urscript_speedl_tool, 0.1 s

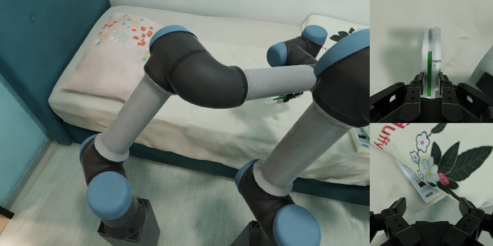R 771 654 525, 15 98 15, 73 -1 -68, 85. L 418 721 689, -1 100 0, 30 0 -95, 22. Camera 864, 0 80 60, 100 0 0

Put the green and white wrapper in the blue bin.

speedl(in_tool([0.000, 0.000, 0.000, 0.00, 0.00, 0.00]), a=5) # right
rq_move(0) # right
speedl(in_tool([-0.053, -0.015, -0.030, 0.00, 0.00, -0.06]), a=5) # left
rq_move(255) # left
